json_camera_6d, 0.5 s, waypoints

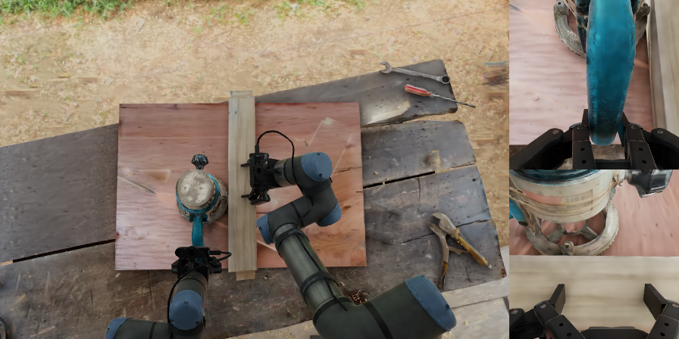R -35 36 1413, -65 15 74, -2 -98 17, 88. L -158 248 1348, -1 -24 97, 100 -1 1, 31. Camera 1457, 0 -17 -98
{"right": {"position": [-0.035, 0.036, 1.413], "rotation": [-0.758, -0.096, -0.645, -0.024, -0.984, 0.174], "gripper": 0.088}, "left": {"position": [-0.158, 0.248, 1.348], "rotation": [-0.007, -0.971, -0.240, 1.000, -0.011, 0.012], "gripper": 0.031}}

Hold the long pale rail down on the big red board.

{"right": {"position": [-0.035, 0.036, 1.413], "rotation": [-0.758, -0.096, -0.645, -0.024, -0.984, 0.174], "gripper": 0.088}, "left": {"position": [-0.159, 0.230, 1.350], "rotation": [-0.011, -0.971, -0.240, 1.000, -0.015, 0.014], "gripper": 0.020}}
